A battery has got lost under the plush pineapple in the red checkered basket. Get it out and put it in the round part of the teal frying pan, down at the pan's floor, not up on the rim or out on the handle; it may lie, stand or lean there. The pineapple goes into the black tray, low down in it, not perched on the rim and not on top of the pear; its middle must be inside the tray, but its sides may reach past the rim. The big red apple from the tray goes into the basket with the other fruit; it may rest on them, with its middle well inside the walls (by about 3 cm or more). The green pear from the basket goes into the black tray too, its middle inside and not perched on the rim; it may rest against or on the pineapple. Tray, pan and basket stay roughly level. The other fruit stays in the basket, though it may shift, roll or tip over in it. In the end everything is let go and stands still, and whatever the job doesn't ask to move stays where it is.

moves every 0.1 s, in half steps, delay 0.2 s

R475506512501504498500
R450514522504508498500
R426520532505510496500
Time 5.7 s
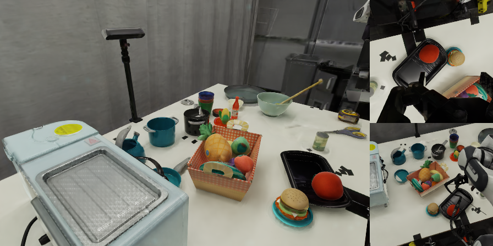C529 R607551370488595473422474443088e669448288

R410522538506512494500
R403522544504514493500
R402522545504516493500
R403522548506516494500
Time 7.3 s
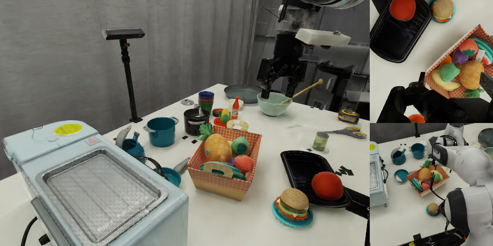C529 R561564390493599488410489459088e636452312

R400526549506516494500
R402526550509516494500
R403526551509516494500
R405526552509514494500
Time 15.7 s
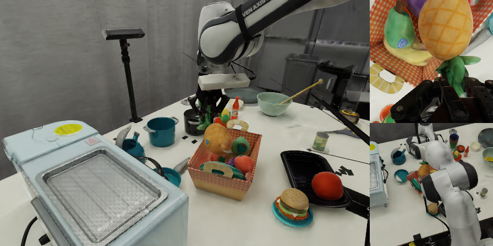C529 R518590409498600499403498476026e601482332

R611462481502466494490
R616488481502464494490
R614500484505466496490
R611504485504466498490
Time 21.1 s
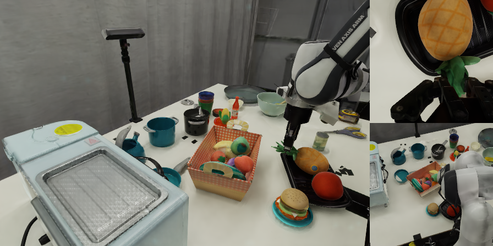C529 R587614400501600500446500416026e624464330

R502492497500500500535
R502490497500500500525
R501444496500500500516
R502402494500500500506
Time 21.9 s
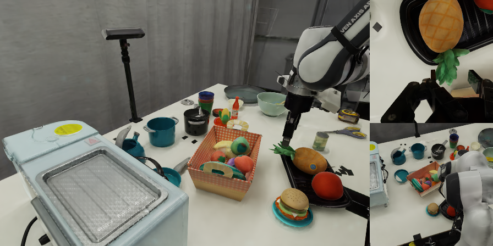C529 R584602401498600500446499416052e628459325

R451454479500520493492
R447484486498522492500
R442498490499524490500
R429502491499526490500
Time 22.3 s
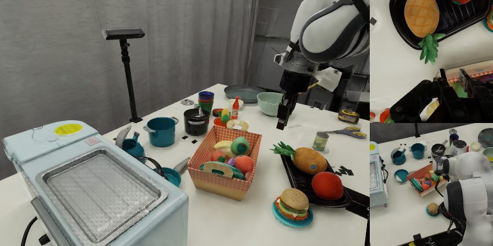C529 R574588397496600500441497419028e633454318

R415508491499526490500
R409512492499524490500
R407516496499524490500
R407516496499526490500
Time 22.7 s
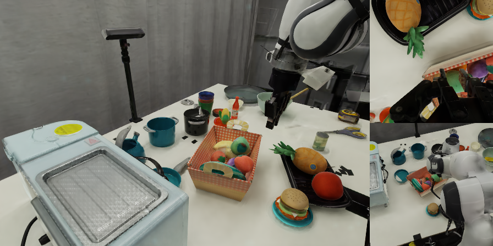C529 R564586393496600500432497426028e630455317

R406516497499526490500
R404516496499526490500
R403516493499526490500
R410518495499526490500
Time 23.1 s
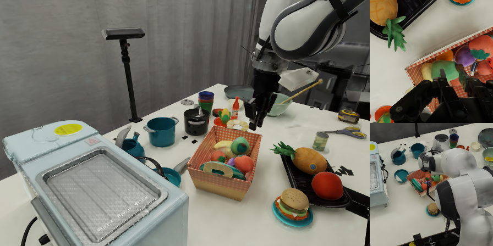C529 R549586391496600499424497435028e623458318

R418518496499524490500
R431518499501520491500
R453518502501516491500
R460518502501514491500
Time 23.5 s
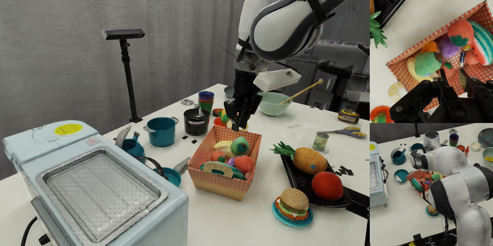C529 R538586389496600499419497442028e618461319

R467518502501512491500
R468516501501512491500
R469516499501512491500
R471516500499510490500
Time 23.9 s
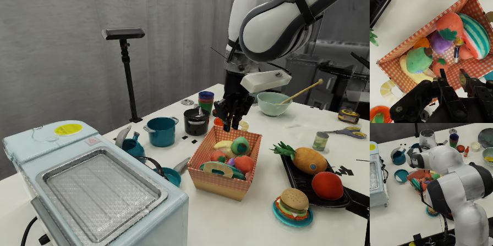C529 R533586388496600500416497446028e615464320

R474516499499510490500
R473516501500510493500
R474516499500510493500
R481516499500508493500
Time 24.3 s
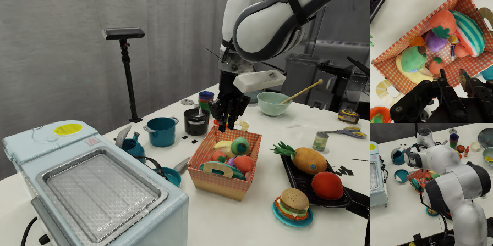C529 R530586388497600500415497448028e613465320

R487516498500508493500
R489516498500506493500
R491516499500506493500
R491516499500506493500
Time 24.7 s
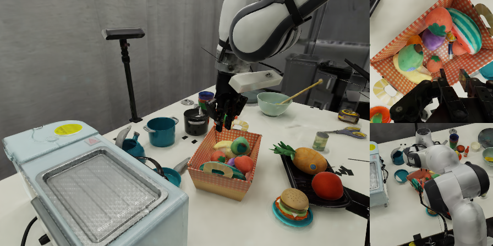C529 R528586388497600500414497449028e612466321

R493516500500506493500
R493516500500504493500
R496512502502502494500
R501506506
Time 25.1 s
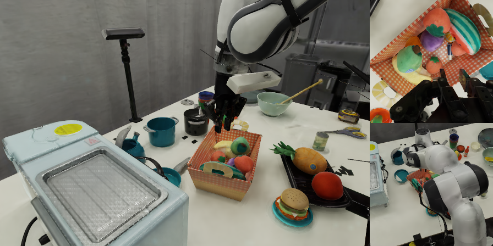C529 R527587387498600499413498451028e611466321

R504500508
R507496507
R507494504
R504496501
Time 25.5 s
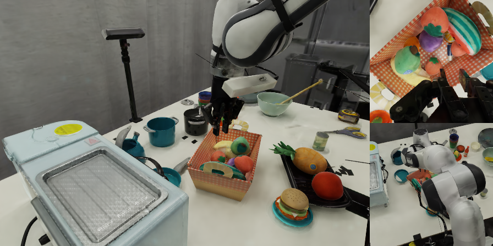C529 R526588387500600499412500452028e609468321

R504496498
R502498497
R502498497
R502498497
R504498498
R504498498
R504498498
R502498497
R502498497
R494518501493486503500
R488540504488472507500
R480564508483460508500
